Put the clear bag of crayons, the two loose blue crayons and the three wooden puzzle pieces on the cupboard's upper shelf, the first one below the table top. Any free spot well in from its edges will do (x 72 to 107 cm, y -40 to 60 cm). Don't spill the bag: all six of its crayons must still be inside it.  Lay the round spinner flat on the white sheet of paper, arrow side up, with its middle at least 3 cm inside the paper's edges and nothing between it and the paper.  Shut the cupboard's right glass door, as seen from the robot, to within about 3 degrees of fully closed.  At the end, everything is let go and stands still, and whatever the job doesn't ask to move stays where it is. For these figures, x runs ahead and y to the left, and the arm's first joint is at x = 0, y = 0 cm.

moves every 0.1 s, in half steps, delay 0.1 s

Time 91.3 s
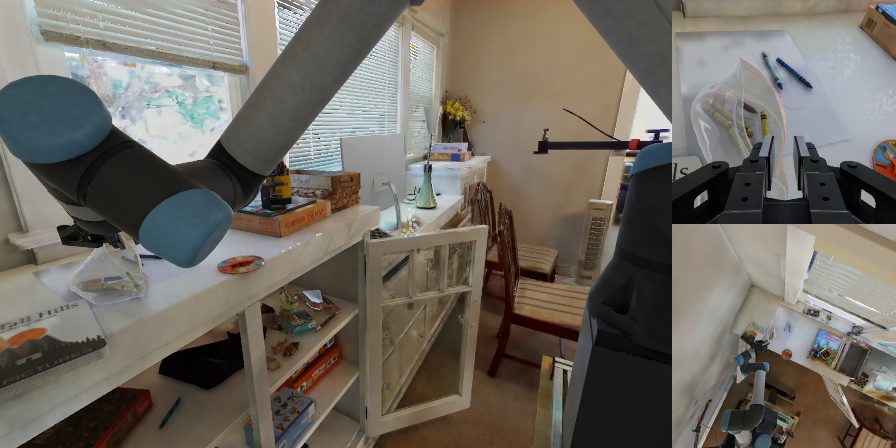C516 R415540375463560571581483556015

R484538534
R486534530
R486536532
R486536532
R484538534
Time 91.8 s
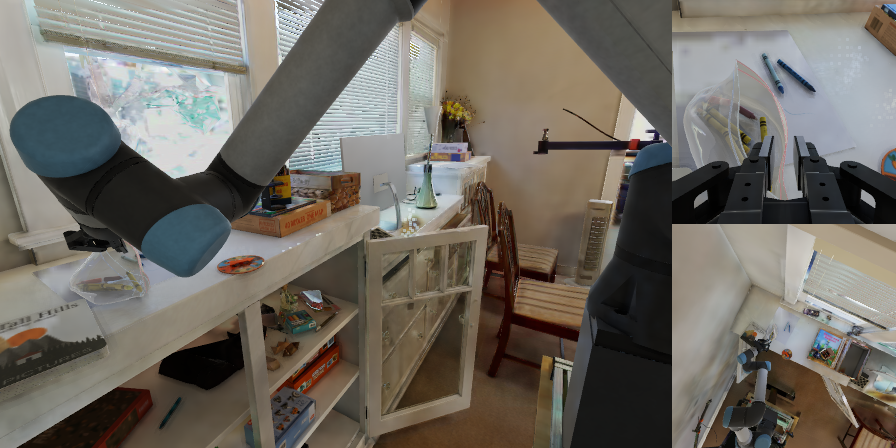C516 R412544380462559571581484557015

R486534530
R488534528
R489532528
R493528521
R496524515
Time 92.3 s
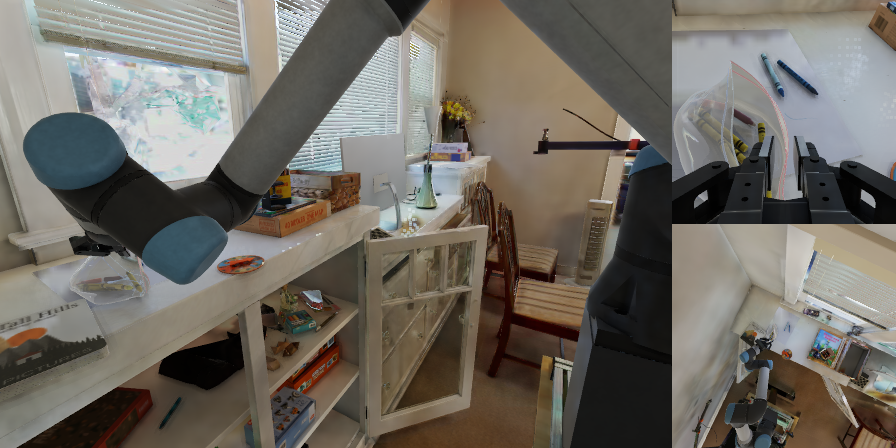C516 R410547384462559571581484557015

R497520510
R499516506
R501514504500498498485
R500508502500498498485
R502504502500498498485
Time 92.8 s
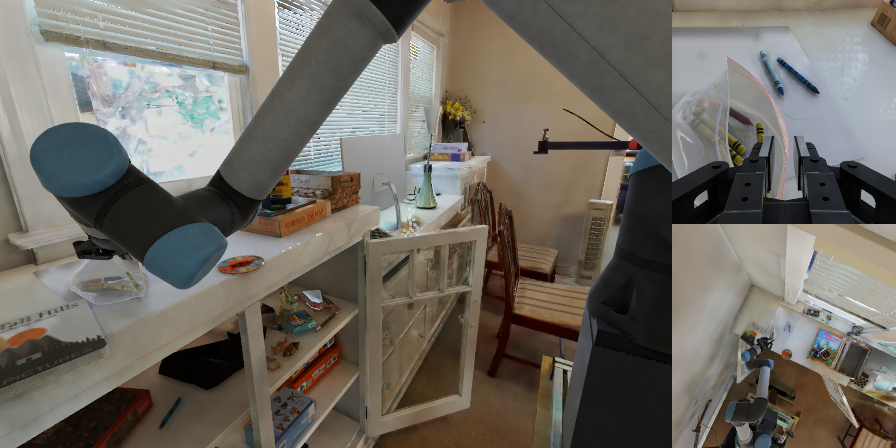C516 R410549385462559571581483557015

R502502500
R502500500500500500493
hold
R502486498
R504474497500498500500
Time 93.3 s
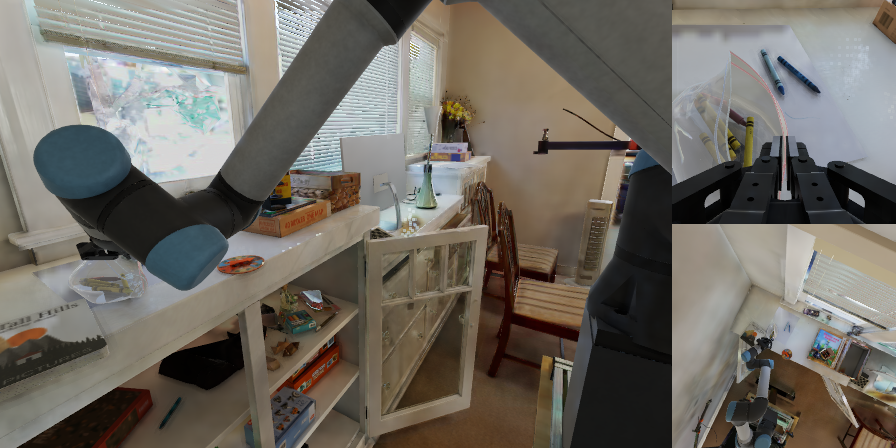C516 R410550386462560571580483557003

R504464497
R508454499504488503497
R512450500509478507497
R512454500509476507497
R516452502511470509497
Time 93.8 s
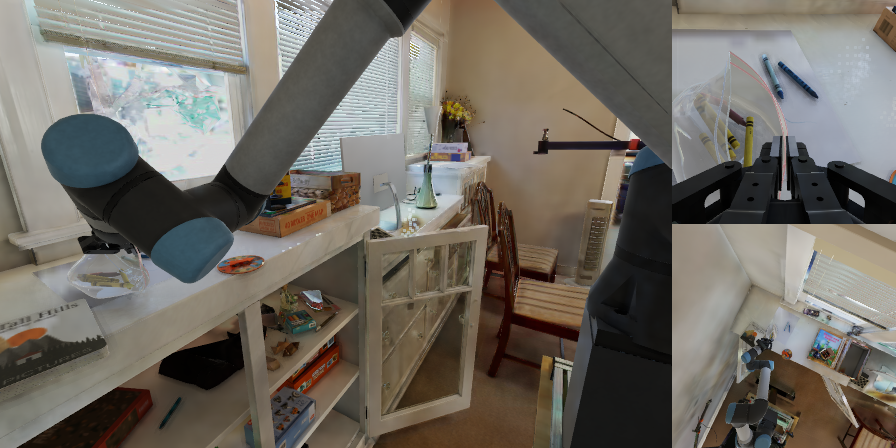C516 R411546385459559570578483560003

R520452501513466510497
R518458502511470509497
R512466500509478509497
R508472501507488505497
R502478500503494504497
